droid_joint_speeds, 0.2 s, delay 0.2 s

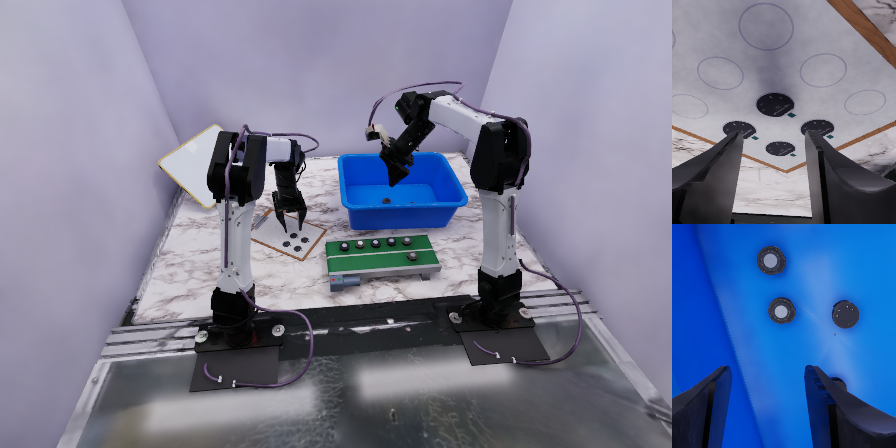R joints 18 116 112 -68 -27 -53, 397 -122 161, 10 52 -85, 97 -25 -3, 46. L joints -18 117 89 -62 0 -28, 332 185 40, -2 0 -100, 19 -98 -1, 40. Camera -386 112 710, 73 -6 -68, -8 -100 0

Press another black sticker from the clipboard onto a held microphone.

[-0.02, 0.10, -0.33, 0.30, -0.06, -0.21, 0.49, 0.00, 0.00, 0.00, 0.00, 0.00, 0.00, 0.56]
